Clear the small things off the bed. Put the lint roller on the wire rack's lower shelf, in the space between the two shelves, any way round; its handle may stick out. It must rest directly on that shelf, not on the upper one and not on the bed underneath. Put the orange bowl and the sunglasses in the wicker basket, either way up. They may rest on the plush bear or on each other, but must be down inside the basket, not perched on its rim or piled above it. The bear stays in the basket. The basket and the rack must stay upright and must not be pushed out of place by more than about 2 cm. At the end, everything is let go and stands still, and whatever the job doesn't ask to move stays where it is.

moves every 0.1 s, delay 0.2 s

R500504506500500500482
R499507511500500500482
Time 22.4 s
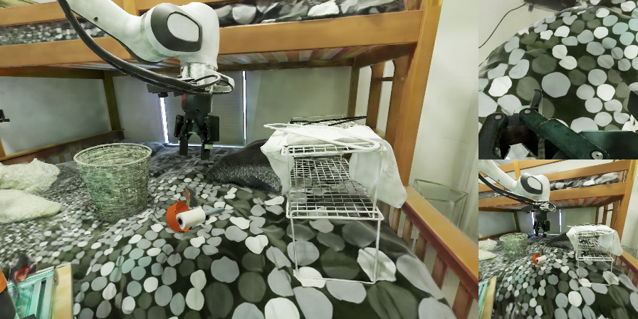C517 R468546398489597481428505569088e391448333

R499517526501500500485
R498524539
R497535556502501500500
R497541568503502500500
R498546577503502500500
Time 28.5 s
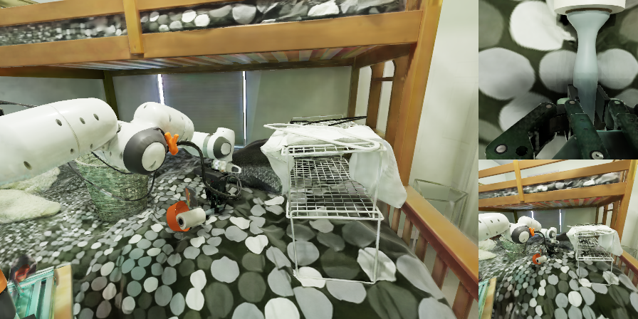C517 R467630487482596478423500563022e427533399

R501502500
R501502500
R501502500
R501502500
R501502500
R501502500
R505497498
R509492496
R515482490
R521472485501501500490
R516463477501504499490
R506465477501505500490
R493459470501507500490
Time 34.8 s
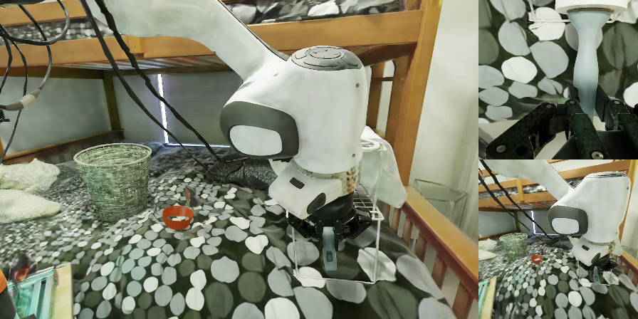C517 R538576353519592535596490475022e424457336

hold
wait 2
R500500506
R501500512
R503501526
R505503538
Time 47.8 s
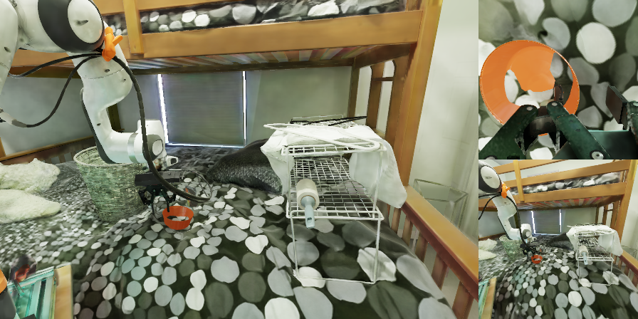C517 R420617462499600500402499478050e410470379

R502511511500503498500
R502508510499503498460
R501507510499503498460
R501507509499503499460
R501507508499502499464
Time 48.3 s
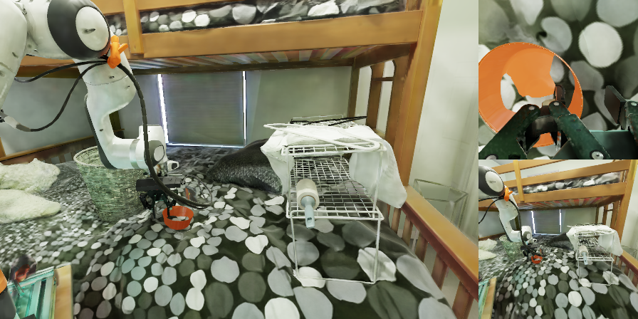C517 R420620462499600501402499478042e411473381

R501507506499502499474
R501506504499501499484
R500504501499501500495
R497504498
R497504497
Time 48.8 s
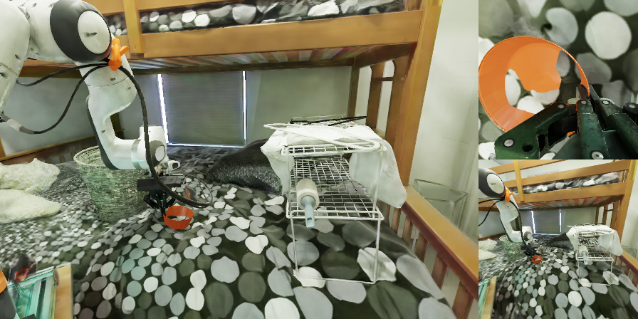C517 R421621465501600501402501480004e410474383

R497504497
R497504497
R497504497
R497504497
R497504497
R497504497
R497504497
R497504497
R497504497
R497504497
R497504497
R497504497
R497504497
R497497497
R497490497
R497472497
R497454497
R498428496
R498408494
R500396491
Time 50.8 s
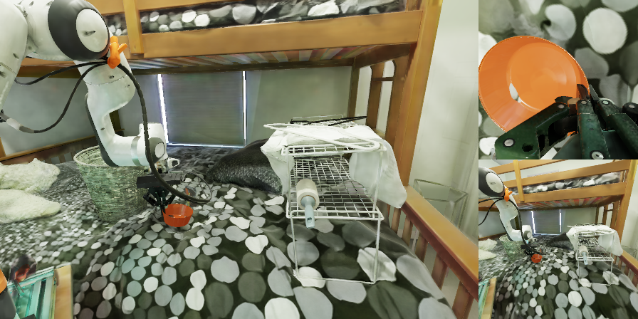C517 R420617466501600500402501481004e409472381

R500392488
R500393487
R499396486
R496401488
R494406490
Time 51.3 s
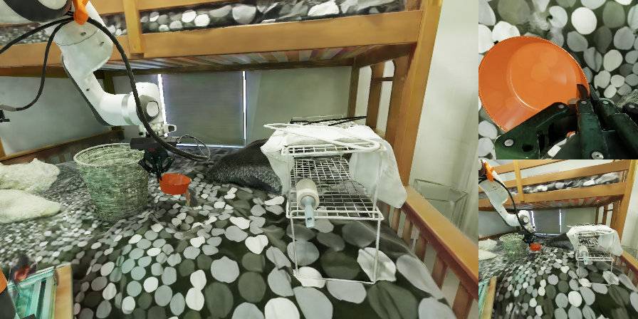C517 R421583468501600500402501483004e402459366

R487416496500500502496
R481425502500502502496
R471439510500505502496
R463450517500508502496
R452463526499512502496
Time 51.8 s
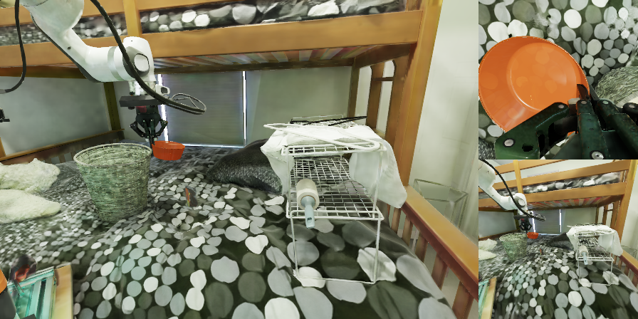C517 R418551469502600501401502484004e396453355

R445473533499514502496
R439486541499516502496
R438496546499517502496
R442501545498516502496
R447503543498515501496
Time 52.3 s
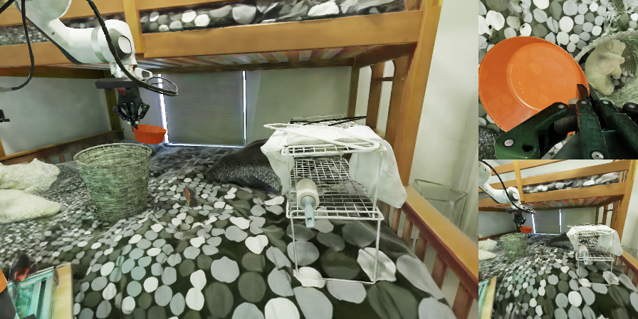C517 R398539479501600502400501501004e394455359

R458501537498513501496
R465499532499511501496
R475496524499509501496
R482494517499506501496
R490493510499503501496
